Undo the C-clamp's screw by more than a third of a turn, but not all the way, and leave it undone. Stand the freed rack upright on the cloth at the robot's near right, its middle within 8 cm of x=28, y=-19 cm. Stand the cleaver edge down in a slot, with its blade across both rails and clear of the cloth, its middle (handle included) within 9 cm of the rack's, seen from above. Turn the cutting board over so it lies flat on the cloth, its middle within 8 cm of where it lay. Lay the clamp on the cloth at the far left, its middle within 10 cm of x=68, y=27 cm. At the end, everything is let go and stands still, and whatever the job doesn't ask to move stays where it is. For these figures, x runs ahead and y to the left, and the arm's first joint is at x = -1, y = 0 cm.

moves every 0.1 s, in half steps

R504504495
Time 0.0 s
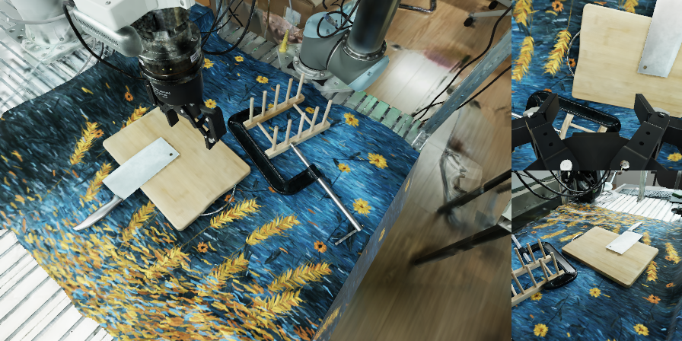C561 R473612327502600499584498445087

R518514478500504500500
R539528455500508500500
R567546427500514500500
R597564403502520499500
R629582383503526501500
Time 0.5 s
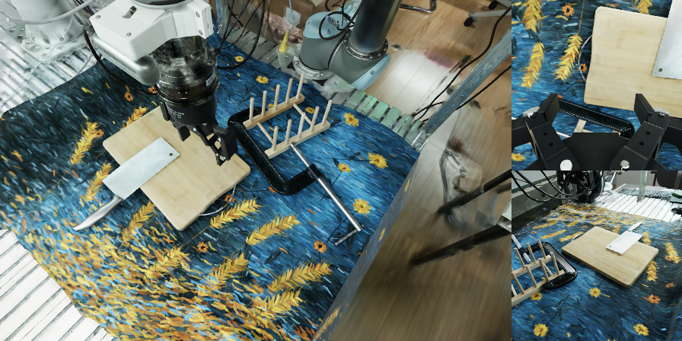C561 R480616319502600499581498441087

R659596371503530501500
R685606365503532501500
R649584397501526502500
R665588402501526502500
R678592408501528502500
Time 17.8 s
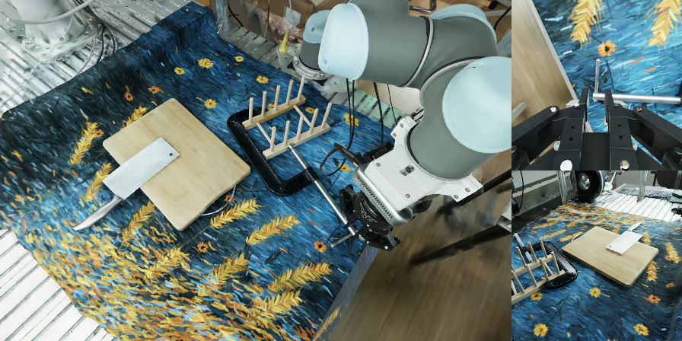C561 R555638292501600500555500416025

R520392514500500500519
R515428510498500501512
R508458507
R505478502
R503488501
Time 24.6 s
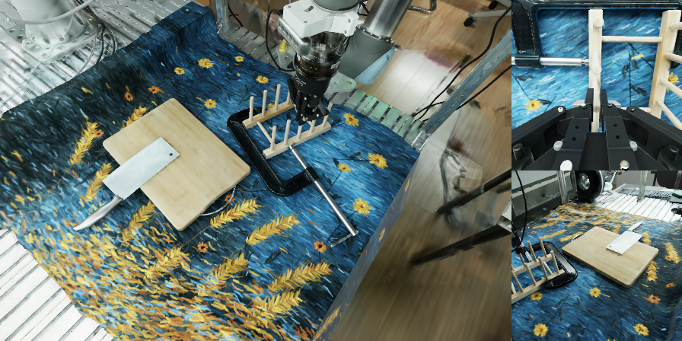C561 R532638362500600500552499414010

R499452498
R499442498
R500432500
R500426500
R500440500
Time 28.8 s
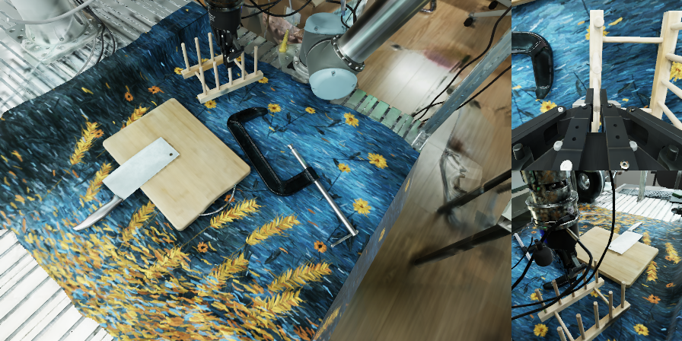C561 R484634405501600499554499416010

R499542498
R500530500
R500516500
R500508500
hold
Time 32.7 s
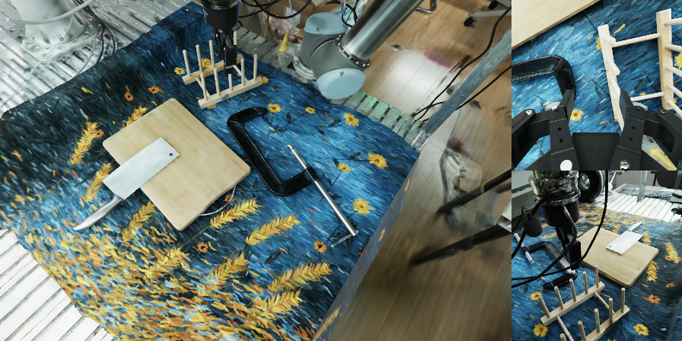C561 R483627394501600499531499405056

R502522423500550500500
R505524419500552500500
R509524414500554500500
R511526411500556500500
R517528408500558500500
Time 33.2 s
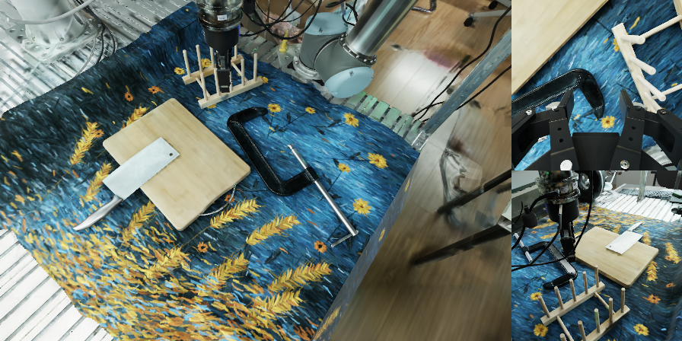C561 R484631382501600499504499400056

R522528405500558500500
R525530403500560500500
R530532403500560500500
R534532402500560500500
R539534402500560500500
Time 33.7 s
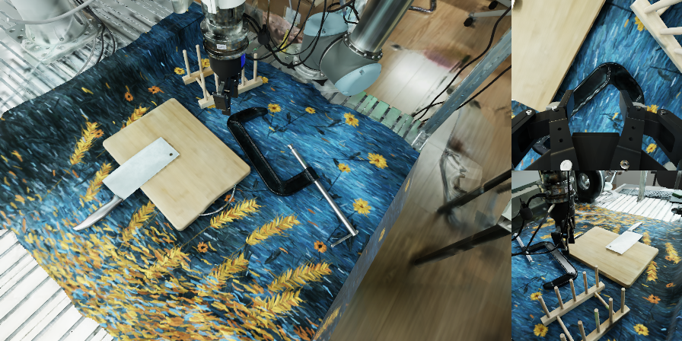C561 R488636368501600499473499404056

R544534404500560500500
R547534404500558500500
R551534407500556500500
R554532412500556500500
R554532417500554500500
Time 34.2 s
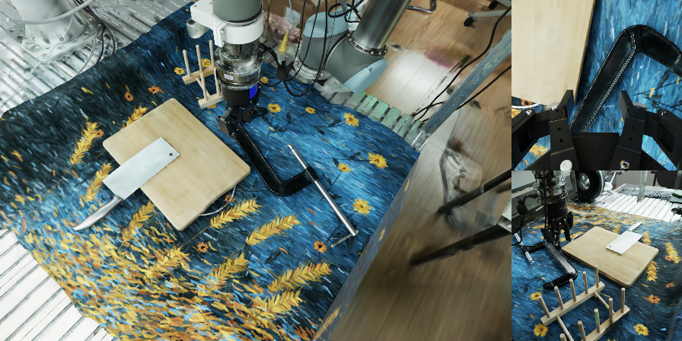C561 R495641354501600499445500416056

R556530420500552500500
R554530425500548500500
R554528430500544500500
R552526438500542500500
R549524445500538500500
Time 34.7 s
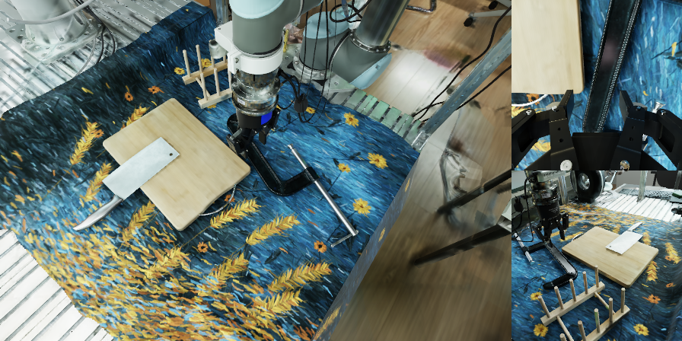C561 R503646343501600499426500432056

R546522451500534500500
R540518457500530500500
R535516464501524502500
R527512471501520502500
R520508479501514502500
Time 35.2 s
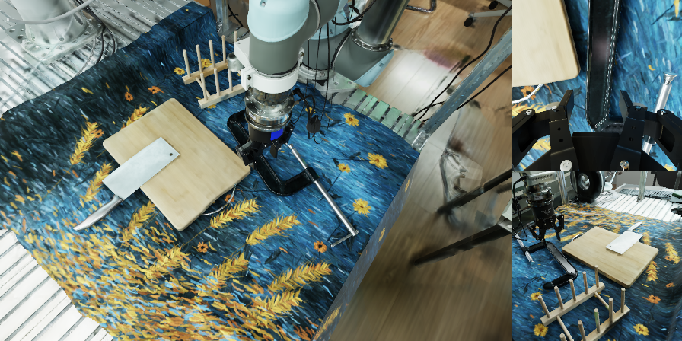C561 R509649337501600499417500444056

R513504486500508500500
R507502492
R502500495
R500498496
R501498497
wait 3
R500522500
R503566501
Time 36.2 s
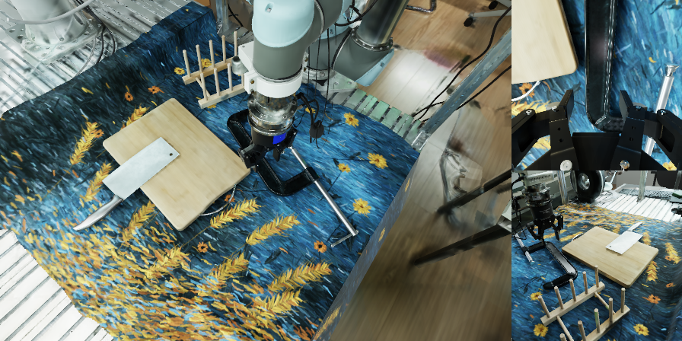C561 R510650336501600499416500446056

R504588502
R505580504
R505558504
R503534505
R502518503
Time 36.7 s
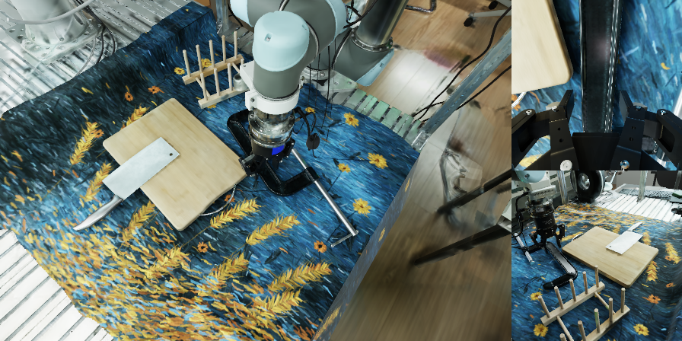C561 R511659336501600499416500446056

R502510503
hold
hold
R500494500
R500494500
R500494500
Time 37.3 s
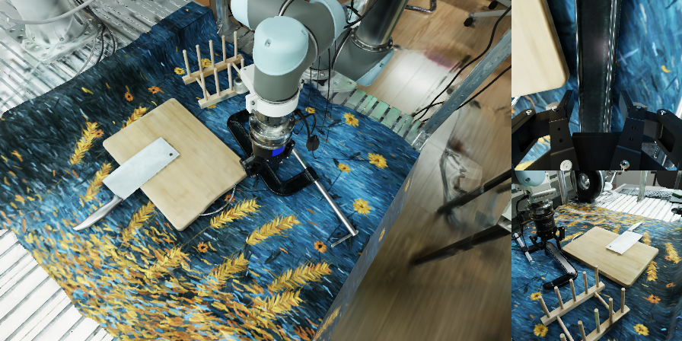C561 R511661336501600499416500446056

R499494498
R499494498
R499496498
hold
hold
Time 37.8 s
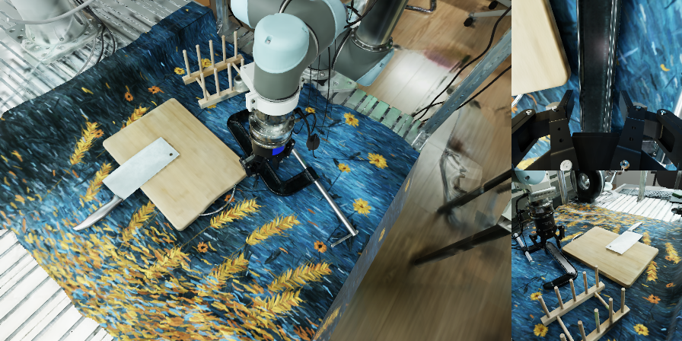C561 R511660336501600499416500446056

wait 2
R508502507
R519502512
R527502519
R533502522
R522502518
R509502516
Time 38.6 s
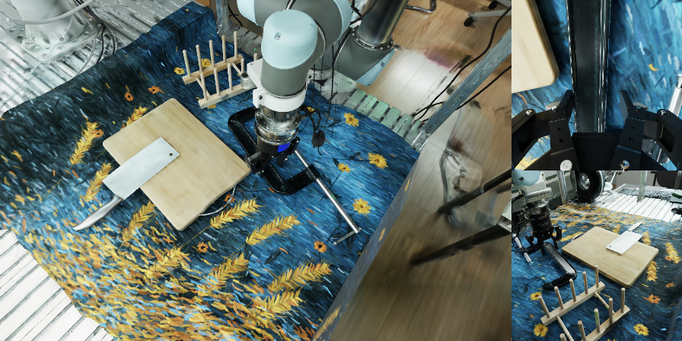C561 R514660338500600499416500446057

R495502516
R486504520
R485504518
R488502516
R493502511500502500460
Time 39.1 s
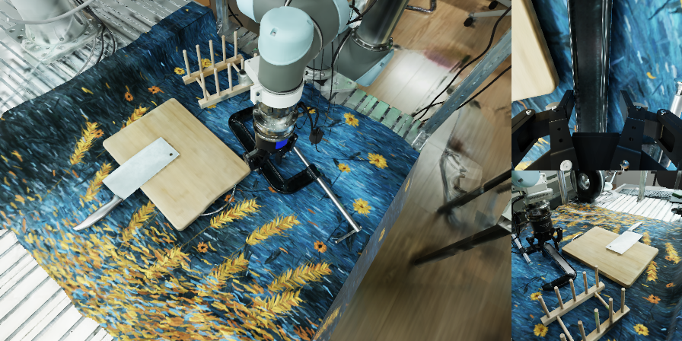C561 R513660340501600499416500446057

R496502509500502500460
R498502505500500500460
R499502503
R502504503502500499460
R502502503502500499461
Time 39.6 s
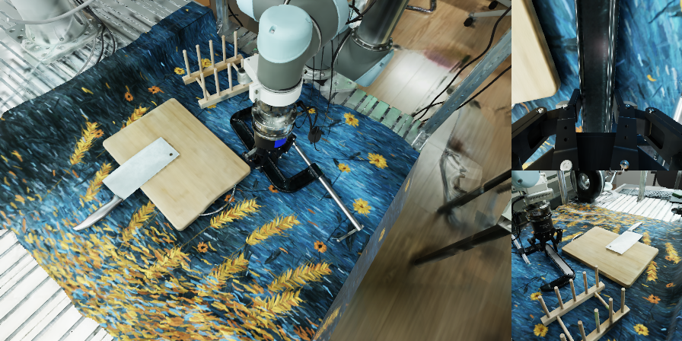C561 R512660341500600499415500447040

R502502503502500499461
R502502503502500499461
R502502503
R502502503
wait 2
R501490502
R501478502
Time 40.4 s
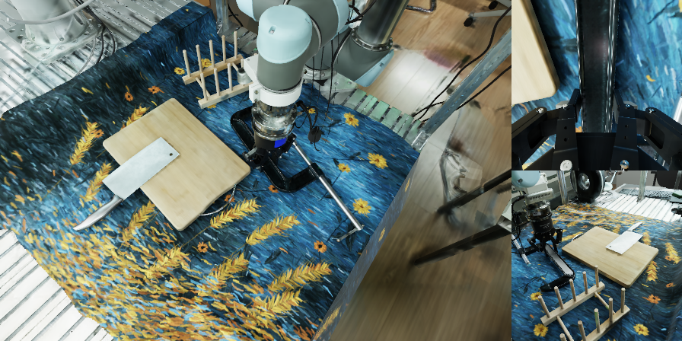C561 R512660341501600500415500447040

R502454499
R500430496
R498418492
R499414494
R499434494
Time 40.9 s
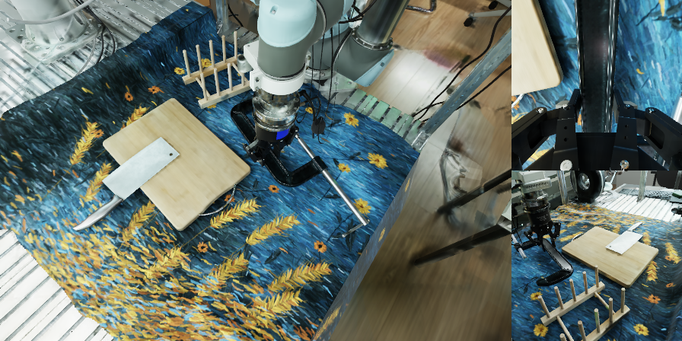C561 R513653341501600500416501447040

R500452496
R498470497
R498482497
R498490497
R498492497
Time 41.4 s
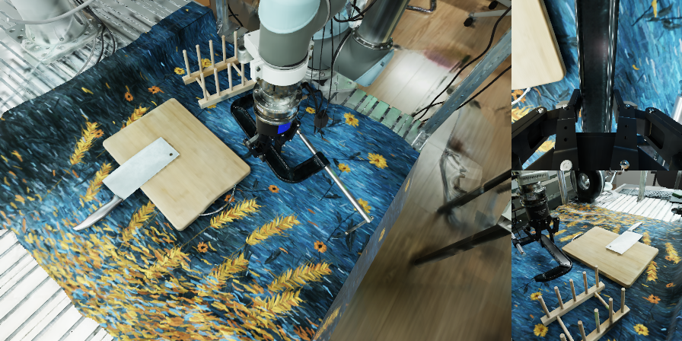C561 R513647341501600500416501447040

R498494497
R498496497
hold
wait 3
R500500496500498500490
R497498486500490500490
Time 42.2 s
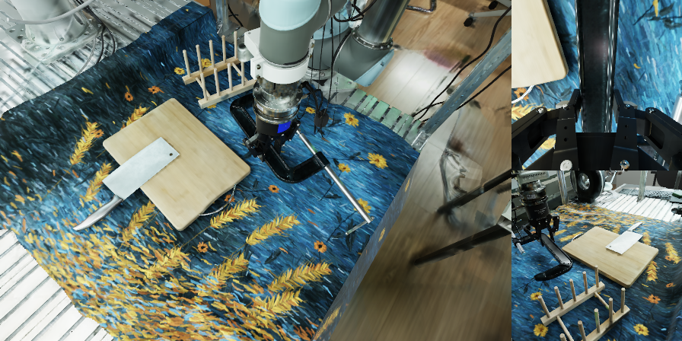C561 R513647340501600499416500446040

R492494470500480500490
R487490450500466500490
R482486428500450500490
R479484406500436500490
R478482388500424500490
